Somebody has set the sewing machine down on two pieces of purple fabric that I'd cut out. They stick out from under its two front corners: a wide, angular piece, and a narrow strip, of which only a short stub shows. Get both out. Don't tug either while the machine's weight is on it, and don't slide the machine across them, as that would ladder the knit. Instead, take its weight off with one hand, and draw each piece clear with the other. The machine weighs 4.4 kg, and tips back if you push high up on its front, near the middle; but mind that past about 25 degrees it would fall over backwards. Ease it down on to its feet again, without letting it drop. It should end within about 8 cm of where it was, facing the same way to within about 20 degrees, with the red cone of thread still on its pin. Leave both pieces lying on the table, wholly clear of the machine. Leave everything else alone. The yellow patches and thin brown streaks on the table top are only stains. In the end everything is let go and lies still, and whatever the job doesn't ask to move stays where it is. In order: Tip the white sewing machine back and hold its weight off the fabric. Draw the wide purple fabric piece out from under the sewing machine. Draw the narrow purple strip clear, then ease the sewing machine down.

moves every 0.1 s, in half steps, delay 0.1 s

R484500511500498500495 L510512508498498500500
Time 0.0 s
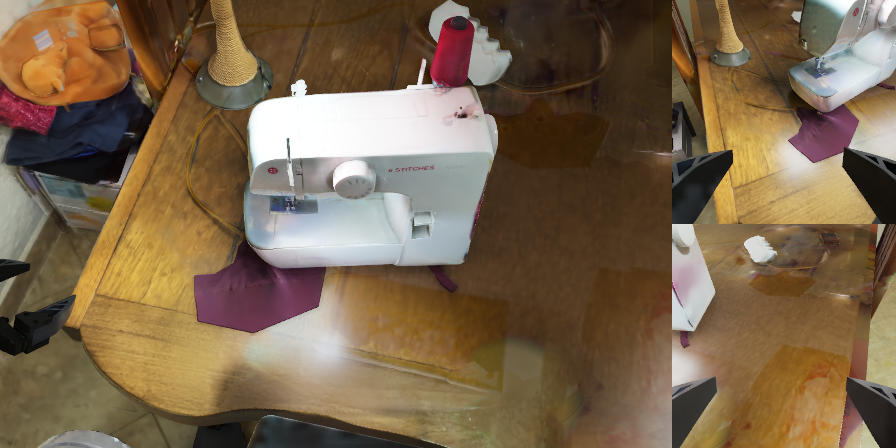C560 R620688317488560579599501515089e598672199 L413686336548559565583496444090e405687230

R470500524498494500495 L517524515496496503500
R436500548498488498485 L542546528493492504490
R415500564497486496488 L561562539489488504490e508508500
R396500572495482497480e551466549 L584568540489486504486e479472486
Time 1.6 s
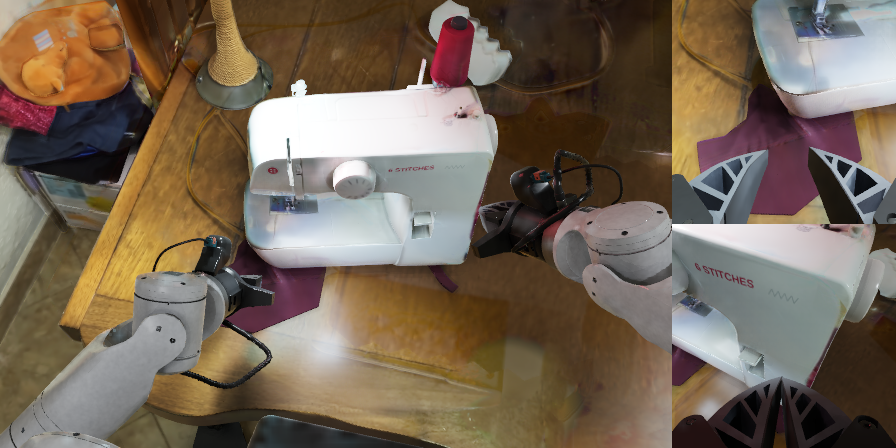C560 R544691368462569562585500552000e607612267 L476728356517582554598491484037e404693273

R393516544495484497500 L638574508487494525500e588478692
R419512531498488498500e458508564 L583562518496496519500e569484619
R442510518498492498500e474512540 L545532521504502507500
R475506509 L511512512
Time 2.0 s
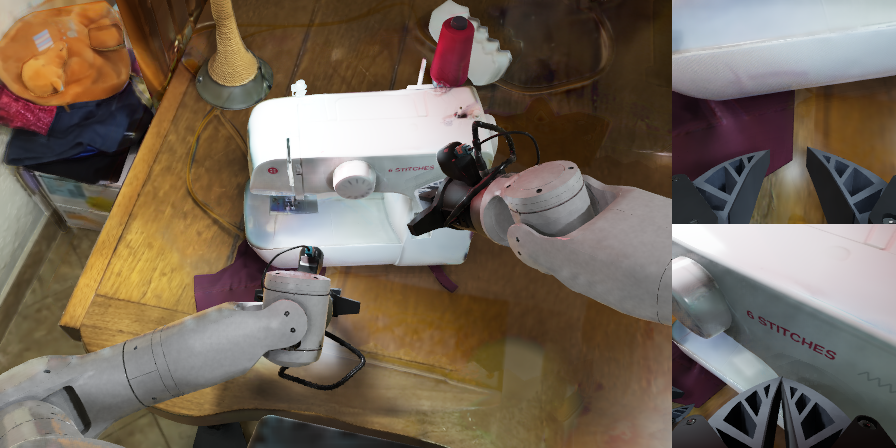C560 R528693374458571557580500559000e598610282 L493740358506586550599500488037e416693297

R490502502 L506506499
hold
hold
R499506506
R498508513
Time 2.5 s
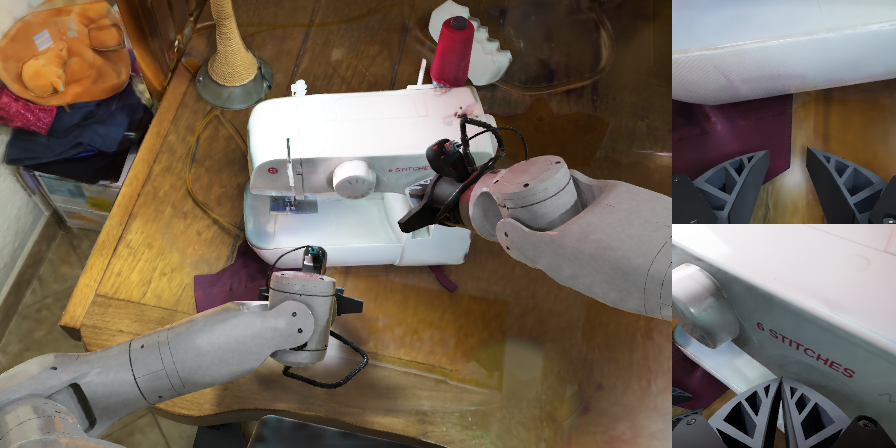C560 R527694375458571556580500560000e597611284 L494741358505587550599501488037e417693298

R496506519 L501504506
R496500521 L500508510e495488513
R497496523 L499520516e495486515
R500492529 L495526526
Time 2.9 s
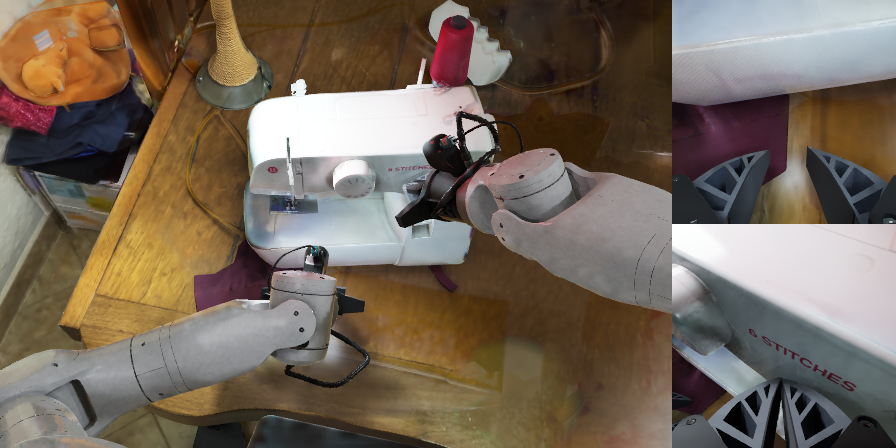C560 R525695377457572555579501561000e595612286 L495743359507587550599500487037e417692299

R503488532 L494528522
R504490528 L495526513
R503490526 L499520504
R503490526 L498516500
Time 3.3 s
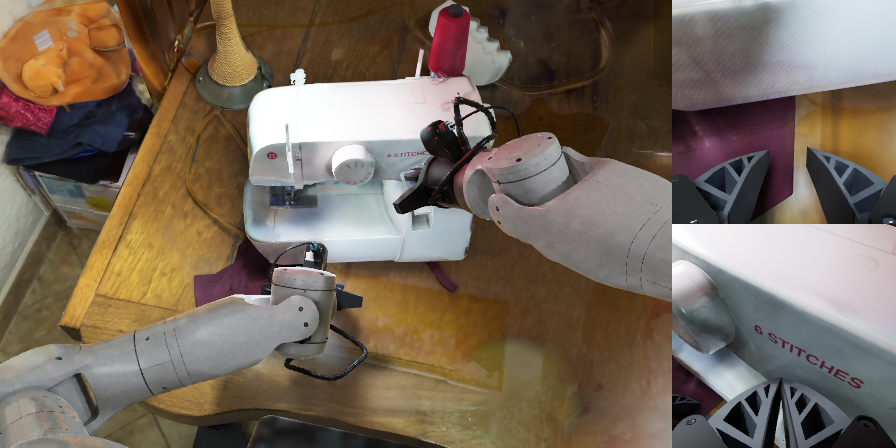C560 R525693382457571555580501561000e593612288 L494747363506586550599500488037e417691300

R503492526 L500512498
R505492524 L500512498
R504494518 L500508498498500500464e495492507
R503496516 L499506496498500500464e494490509
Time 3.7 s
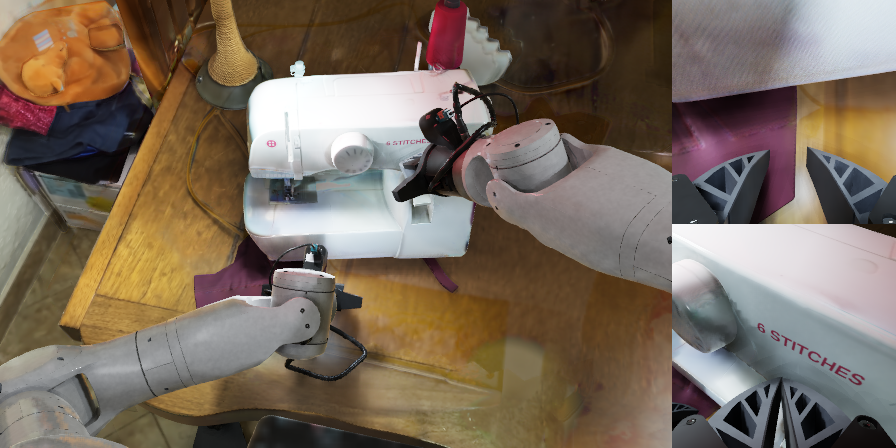C560 R525691385457571555580501560000e592612289 L494749363506586550599500488023e417691301

R504496511 L497504496498502500477
R506498509 L493506497498500502492
R506500507 L493504497498500502492
R506500507 L493504497500500502492
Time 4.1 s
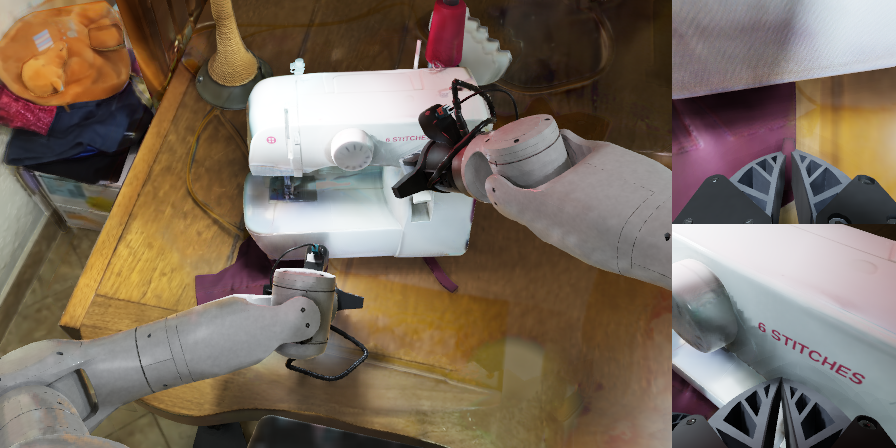C560 R525691385457571555580501560000e591612290 L495749363507586550599500487009e416690302

R506498507 L495504497
R506498507 L495504497
R506500507 L498504498
R506500507 L498504498
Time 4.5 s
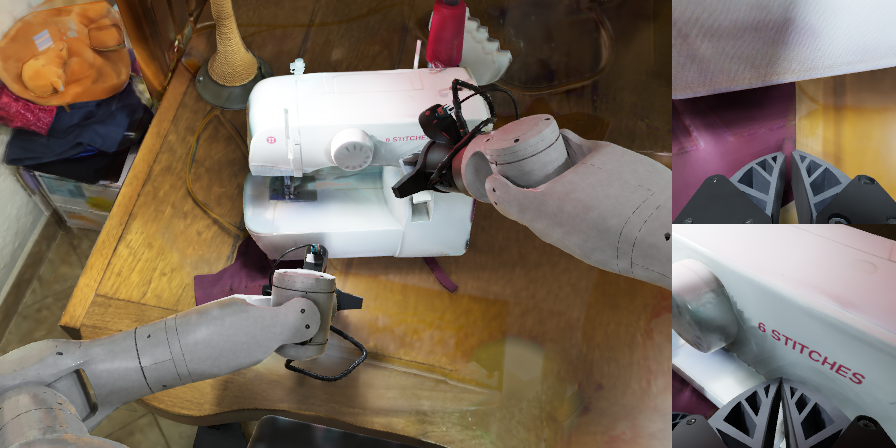C560 R525691385457571555580501560000e591612290 L494749363506586550599500487009e416690301

R506500507 L500504498
R506498507 L500504498
R506498507 L500504498
R506500507 L500504498
R506500507 L500504498
R506500507 L500504498
R506498507 L500504498
R506498507 L500504498
R506500507 L498496488496500501492
R506500507 L496490480
R506500507 L494490460494500499492
R506500507 L493490446492500500492
R506498507 L491492438492500500492
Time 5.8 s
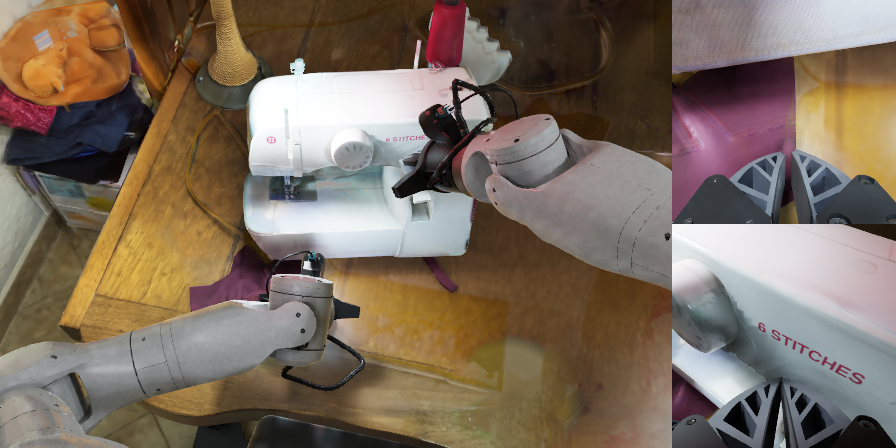C560 R525691385457571555580501560000e591612290 L492748355505589545599501487009e414690300

R506498507 L491496437492500500492
R506500507 L489500437492500500492
R506500507 L491500437492500500492e481488496
R506500507 L493502448492500500492e484486503
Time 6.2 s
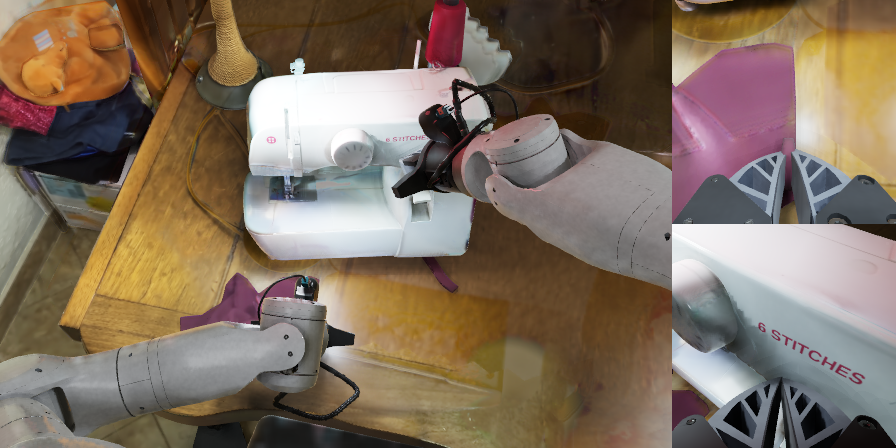C560 R525691385457571555580501560000e591612290 L490748342505592540599500488009e411690297

R505500505 L495502464494502501492
R505500505 L496498482498502500528
R506500507 L500496492500500500528
R506500507 L511476504502494500522e506466550
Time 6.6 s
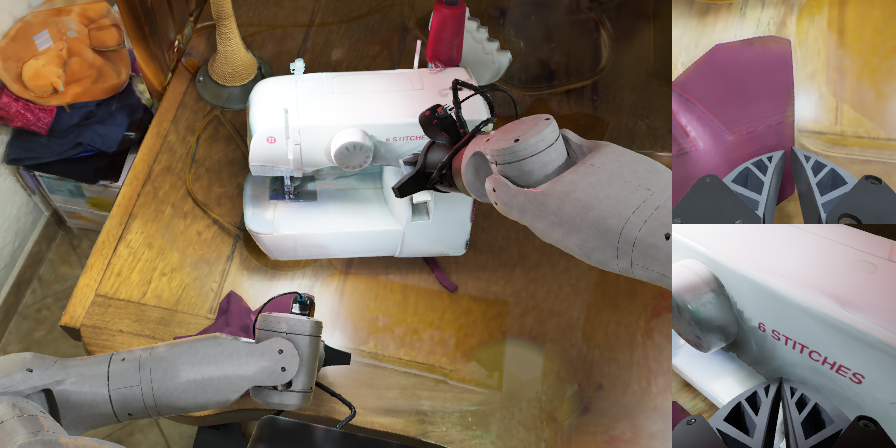C560 R525691385457571555580501560000e591612290 L489749337504593537599501488032e410686301

R506500507 L522458510504490499500e517422601
R506498507 L555442540510484500500
R505498505 L586440562515478501500
R506500507 L617448572516476501500e656388623
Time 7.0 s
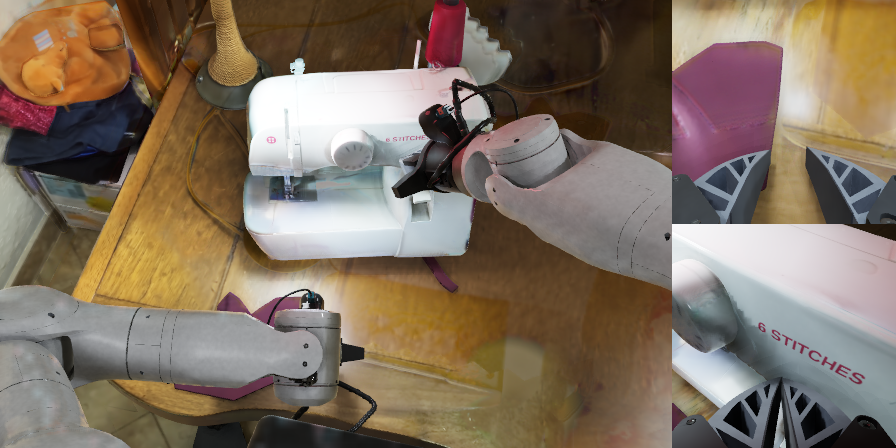C560 R525691385457571555580501560000e591612290 L497744338498593536600501503036e422673317

R506500507 L625460570516476501500e666412582
R505500505 L630472565515474501500
R505500505 L630484557512474500500
R506498507 L630494547510472500500
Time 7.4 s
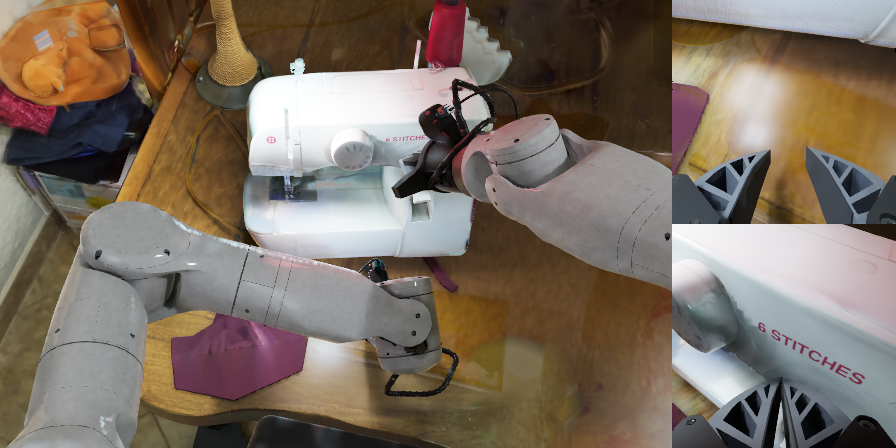C560 R525691385457571555580501560000e591612290 L520740351488590541597502524036e452661329

R506500507 L628496545508472500500e658488472
R506500507 L621500541508474500500
R505500505 L614502540510474498500
R505500505 L586504523506482499500
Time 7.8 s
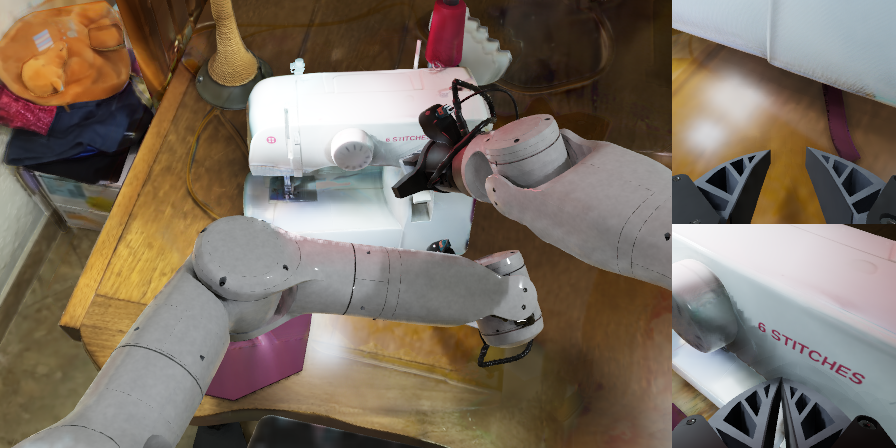C560 R525691385457571555580501560000e591612290 L541741361478588543590501544036e478661323

R506500507 L563502510502490498500
R506500507 L533500503
R505500505 L516498497
R505498505 L507496496
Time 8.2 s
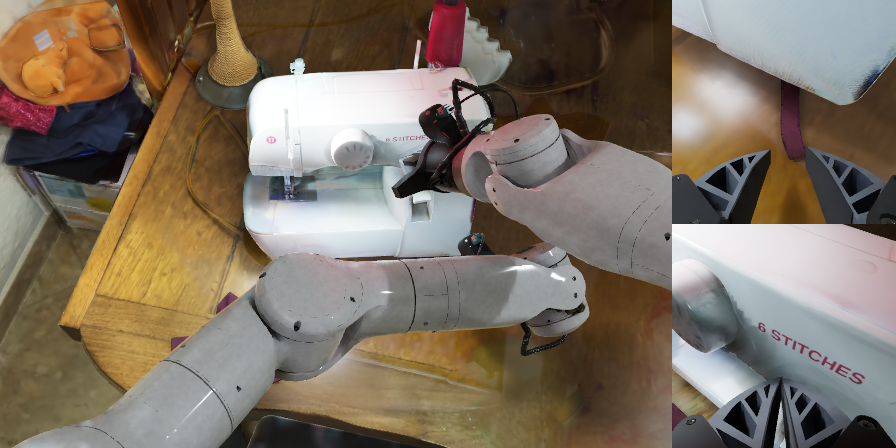C560 R525691385457571555580501560000e591612290 L548742362476588542588501548036e491661315

R506500507 L508496498e506490499
R506500507 L506496501e506490499
R505498505 L507492507
R505500505 L506496501
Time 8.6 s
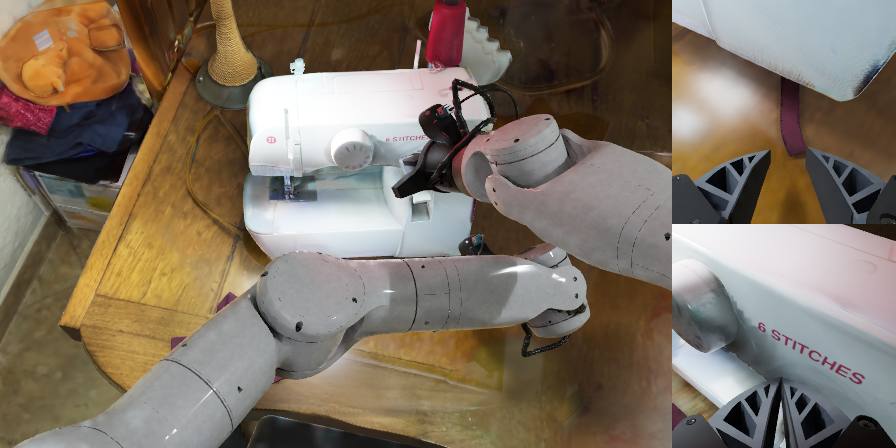C560 R525691385457571555580501560000e591612290 L549741362476587542588501548036e491661315

R506500507 L504498497
R506500507
R505498505
R505500505
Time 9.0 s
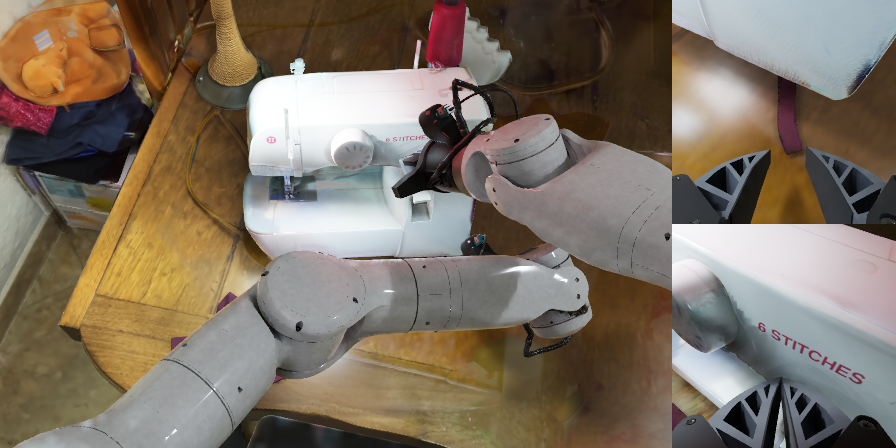C560 R525691385457571555580501560000e591612290 L549741361477588542588500548036e491660315

R506500507
R506500507
R505500505 L497506505
R505500505 L496510509
R506498507 L489520517
